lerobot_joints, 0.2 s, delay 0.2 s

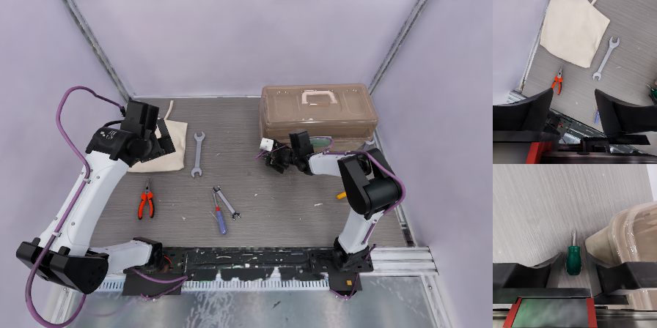R joints 20 106 51 12 -29 -48, 386 -99 27, 42 68 -60, 91 -29 31, 52. L joints -16 72 79 -64 -28 -31, 282 294 248, 58 31 -75, 42 -91 -5, 90. Camera -112 -5 864, 49 1 -87, 0 -100 -1
{"right_j1.pos": 20.1, "right_j2.pos": 105.9, "right_j3.pos": 50.5, "right_j4.pos": 11.5, "right_j5.pos": -28.8, "right_j6.pos": -48.2, "right_grip.pos": 58, "left_j1.pos": -15.7, "left_j2.pos": 72.0, "left_j3.pos": 78.6, "left_j4.pos": -64.0, "left_j5.pos": -27.8, "left_j6.pos": -30.8, "left_grip.pos": 100}

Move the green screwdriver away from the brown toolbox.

{"right_j1.pos": 20.3, "right_j2.pos": 107.4, "right_j3.pos": 49.2, "right_j4.pos": 14.4, "right_j5.pos": -28.1, "right_j6.pos": -47.1, "right_grip.pos": 11, "left_j1.pos": -15.7, "left_j2.pos": 72.0, "left_j3.pos": 78.6, "left_j4.pos": -64.0, "left_j5.pos": -27.8, "left_j6.pos": -30.8, "left_grip.pos": 100}
